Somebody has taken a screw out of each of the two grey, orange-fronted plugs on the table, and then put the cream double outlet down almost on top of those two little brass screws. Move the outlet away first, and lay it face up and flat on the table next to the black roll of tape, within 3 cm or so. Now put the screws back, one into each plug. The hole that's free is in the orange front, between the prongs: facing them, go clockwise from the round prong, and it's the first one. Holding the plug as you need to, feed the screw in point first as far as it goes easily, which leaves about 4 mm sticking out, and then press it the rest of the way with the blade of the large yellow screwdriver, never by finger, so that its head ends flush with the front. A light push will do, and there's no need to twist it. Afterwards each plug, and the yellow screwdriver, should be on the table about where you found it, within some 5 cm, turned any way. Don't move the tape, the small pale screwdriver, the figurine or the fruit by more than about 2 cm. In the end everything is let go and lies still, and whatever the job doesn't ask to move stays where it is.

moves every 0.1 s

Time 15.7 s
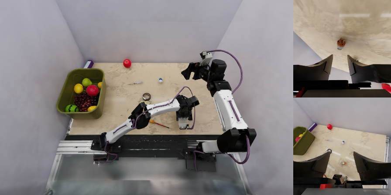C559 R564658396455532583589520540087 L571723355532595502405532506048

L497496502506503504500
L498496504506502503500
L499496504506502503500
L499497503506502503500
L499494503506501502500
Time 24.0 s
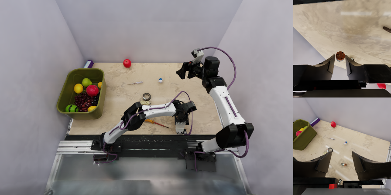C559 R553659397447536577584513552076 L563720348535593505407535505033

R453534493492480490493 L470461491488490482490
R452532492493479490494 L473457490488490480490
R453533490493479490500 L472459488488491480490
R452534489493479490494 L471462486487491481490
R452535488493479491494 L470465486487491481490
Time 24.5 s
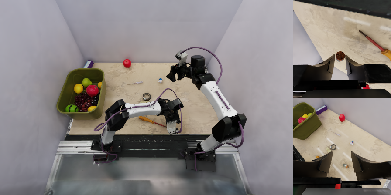C559 R539665397437543565574506567069 L549712344546589500412546490033

R451536486493479491495 L470468485487491481490
R464530487494483493500 L481474489490493485490
R465530486494483493494 L482474489490494485490
R464530485495483493494 L482474489489494485490
R456531484495481493495 L471477486487493485490
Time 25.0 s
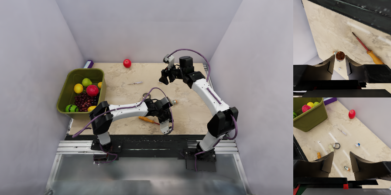C559 R524672395430550551559501580060 L536706340557582495420554473033

R462531485494483494500 L476477488489494487490
R461534482493482494494 L478473488490494485490
R463534481494483494495 L478475486489494485490
R458534480495481493500 L470480484488494486490
R465531482495484494500 L476481486489495487490
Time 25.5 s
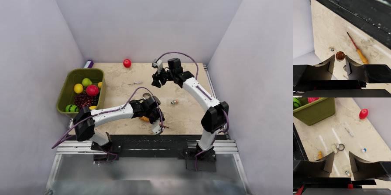C559 R510680392426555538545499589054 L523699337566575493430558459033

R462532479494482494494 L477478486489495486490
R463534478494482494494 L476480485488495486490
R459535476494481494495 L469483484487494487490
R467534478494484494500 L475484485489496488490
R465536474494482494494 L475483484489496488490
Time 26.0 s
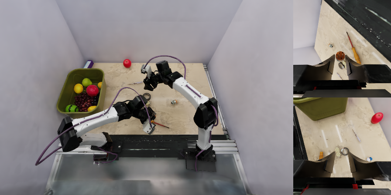C559 R497688388424559525529497596048 L512692335576564494443563447033

R466536473494482494495 L473487482487497490490
R462536473495480494500 L466490480485496491490
R468534474494483495500 L471492482487497492490
R468536471494482494494 L471491480486497491490
R469538469493482494494 L470494479485498492490
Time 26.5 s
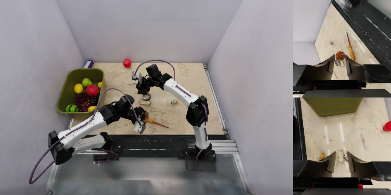C559 R485695384423563513513495599041 L501686332583555496456563436033

R466538469494480494495 L464495478484497492490
R472535470494483495500 L471496479486499493490
R472539466493482494494 L473495475486500492490
R473539464493482494495 L473495473484500491490
R469539465494480495500 L469494473483498490490
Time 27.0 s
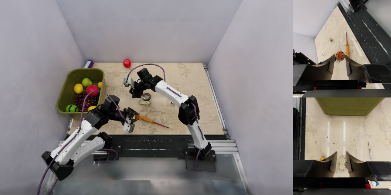C559 R474704379424565501496494600034 L487681329589546501470559425033

R475536466493483495500 L475496475486500491490
R477540462492482494494 L488498475490505493490
R478540460492482494494 L500498478493509494490
R475540459493480494495 L505496483496508495490
R480538461493482494500 L505494489498506495490
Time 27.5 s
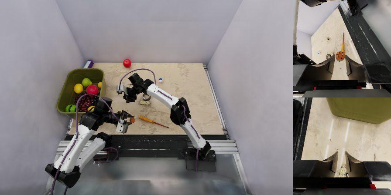C559 R462712373427568489479493597028 L481682325590543499474553419033

R483541459492482494495 L505494492499505495490
R489542459491484493495 L505494492499505495490
R491539463492485494500 L504495493499504496490
R492536465492487495500 L503496495499503497490
R497529468492489495500 L502498497
